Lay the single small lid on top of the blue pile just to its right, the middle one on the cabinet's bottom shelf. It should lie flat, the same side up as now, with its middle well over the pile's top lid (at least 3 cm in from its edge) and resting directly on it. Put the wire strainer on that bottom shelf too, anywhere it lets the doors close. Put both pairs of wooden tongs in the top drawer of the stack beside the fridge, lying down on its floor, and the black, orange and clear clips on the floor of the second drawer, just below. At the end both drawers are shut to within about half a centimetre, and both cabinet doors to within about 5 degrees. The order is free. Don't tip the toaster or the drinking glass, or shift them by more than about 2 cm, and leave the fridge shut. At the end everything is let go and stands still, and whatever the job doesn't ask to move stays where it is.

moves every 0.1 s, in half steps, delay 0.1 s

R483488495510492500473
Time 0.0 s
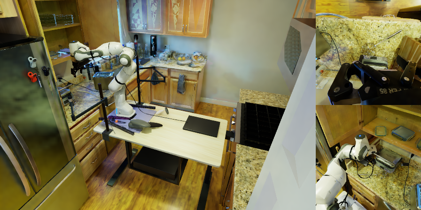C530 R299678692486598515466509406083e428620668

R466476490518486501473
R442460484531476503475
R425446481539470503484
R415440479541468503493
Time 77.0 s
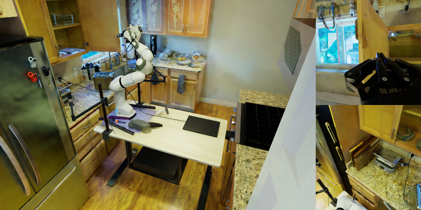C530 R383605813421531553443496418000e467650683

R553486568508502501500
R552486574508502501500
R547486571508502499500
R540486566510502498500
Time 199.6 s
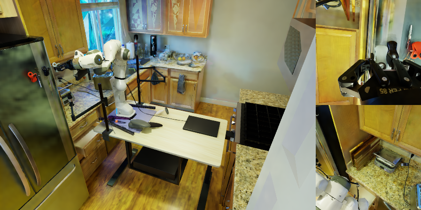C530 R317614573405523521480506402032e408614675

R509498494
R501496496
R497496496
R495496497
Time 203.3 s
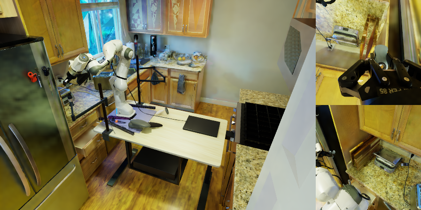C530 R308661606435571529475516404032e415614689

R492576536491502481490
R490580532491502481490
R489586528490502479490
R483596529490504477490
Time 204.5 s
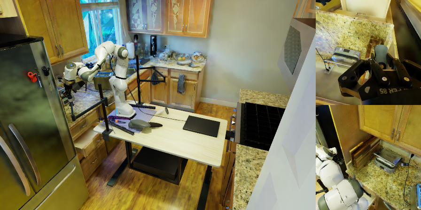C530 R299694617460587529472518406032e405613686

R487586504491506485490
R489590506494506487490
R493594505494506487490
R495604505494506487490
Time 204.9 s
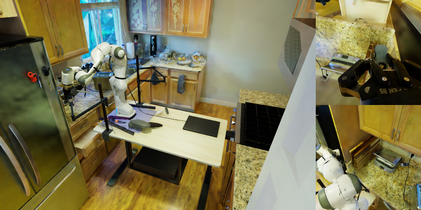C530 R297706617467590528471519406032e398612682

R497588505494504489490
R501592504494506491490
R505594503494506491490
R509602504494506491490
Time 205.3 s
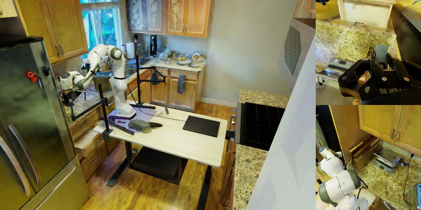C530 R295718618473592528472521406032e392613678

R509588504493506493490
R513590504495508495490
R515594503495508497490
R519602503495508497490
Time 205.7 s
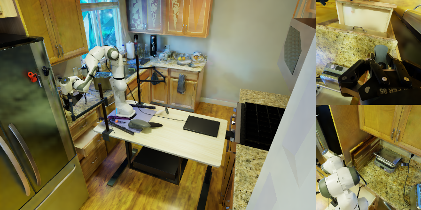C530 R296731618477593528473521406032e387614674

R517586503496506499490
R518588507
R518590507500504502490
R521598506
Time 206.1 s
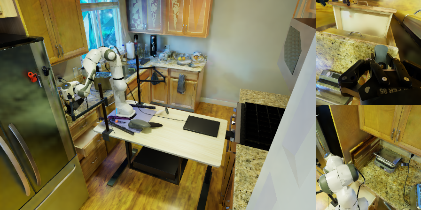C530 R298743617480594527473521406032e381615670

R519584507
R521588504
R521590504
R523598504501504504490
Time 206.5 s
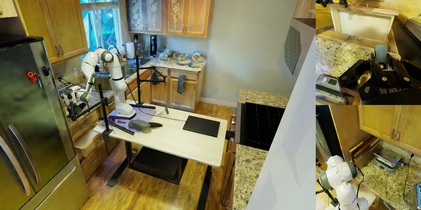C530 R300755618481594528473523406032e375618666

R521582506
R517588505
R513590504
R511598504501504506490
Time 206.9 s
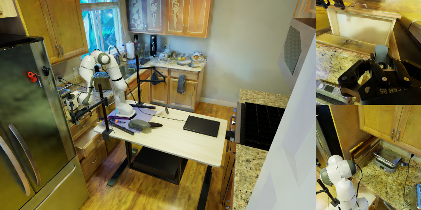C530 R302766618481594529473524407032e369621662

R509584504
R502588502501504504490
R496590501499504506490
R492598501499504506490
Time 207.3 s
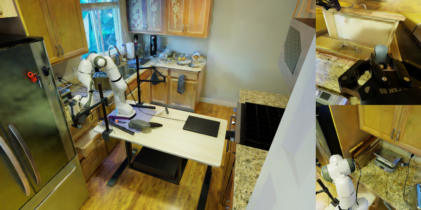C530 R303779619481593531473525407032e361627656

R494584503499504506490
R489588504501504506490
R480588504501506508490
R472594505501506508490
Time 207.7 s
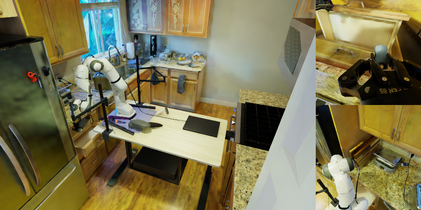C530 R302790620480593531472525407032e355633651

R478580504499504508490
R477584508499504508490
R476588512499504508490
R474594515501504508490
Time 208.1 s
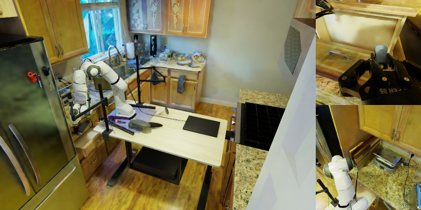C530 R298803621479592533470526408032e348643645

R480580512499504508490
R487584517501502508490
R492586522501500508490
R495592527501500508490
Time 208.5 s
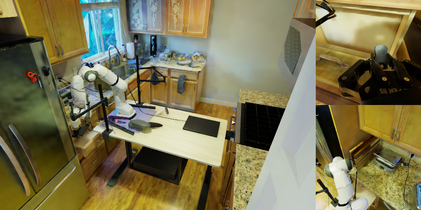C530 R295813624478591534469527409032e344651641

R498576523499500506490e483564471
R507576529499500504490e485562472
R517576536501498504490
R524578542
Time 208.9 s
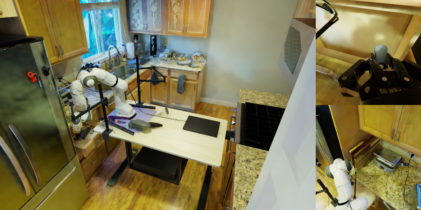C530 R294826628476590536470528409032e340662637

R523566537500498502490
R524562532
R521554525498496502490
R516546523
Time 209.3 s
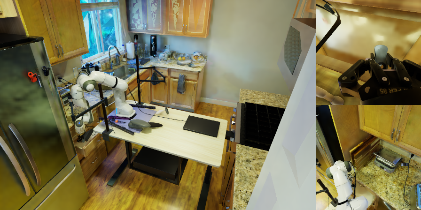C530 R298836634476590537472530409032e338670634

R516540521
R511534516
R508528509
R505524505
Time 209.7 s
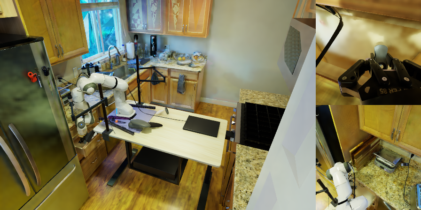C530 R299842636475590537473530409032e338675632

R505522503
R505520503
R505520505
R505518505
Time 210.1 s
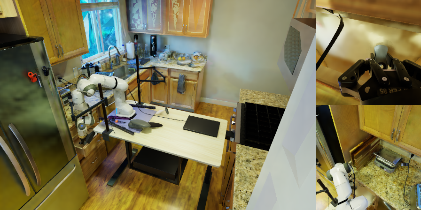C530 R299845636475590537473530409032e338678631

R507512505
R507506505
R507500505
R505498505
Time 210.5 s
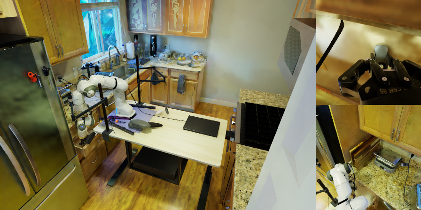C530 R299847636475590537473530409032e338681631

R505496505
R507496507
R507498507
R509498506
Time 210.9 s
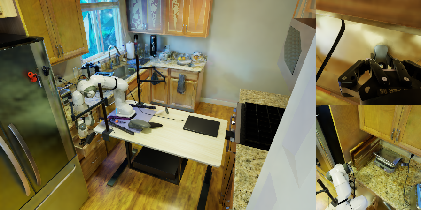C530 R299847636474590536473528408032e338681630

R507496505
R505496503
hold
R500496500
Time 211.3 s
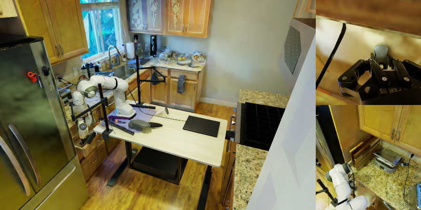C530 R300847637474590536472529408032e339681629

R498496498
R498496498
R498496498
R498496498
R498496498
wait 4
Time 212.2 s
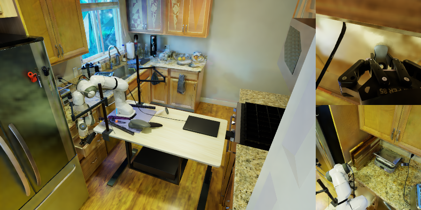C530 R300847637474590535472528408032e339681629

R503500504
hold
hold
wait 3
R502500498502498500514
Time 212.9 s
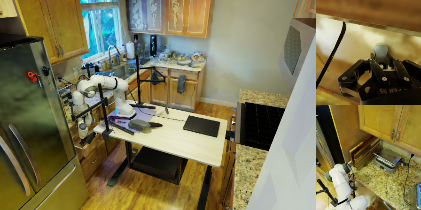C530 R300847637474590536472528408032e339681630

R502500498502498500514
R502500500502500500514
R500500500502500500509
hold
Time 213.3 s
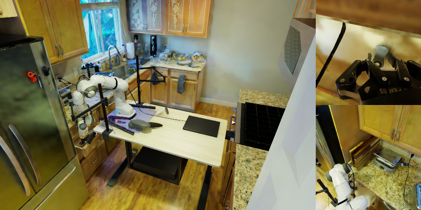C530 R300847637474590535473528408045e339681630

hold
hold
hold
hold
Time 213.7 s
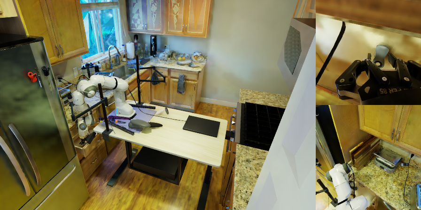C530 R300847637474590536473529408046e339681630

hold
hold
hold
R496464491500502502500
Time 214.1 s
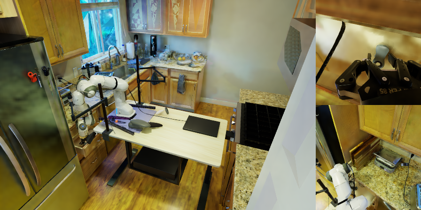C530 R300847637474590536472529408046e339680630

R494426481
R475400452500512510500
R456384427501520516500
R465362429499520514500
